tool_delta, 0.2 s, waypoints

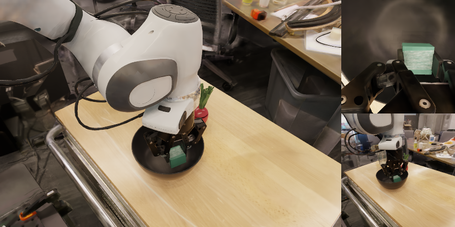R 11 498 371, 0 100 1, 92 -1 39, 39. Camera 542, 0 70 72, 100 0 0

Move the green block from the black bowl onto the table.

R462521432501499500461
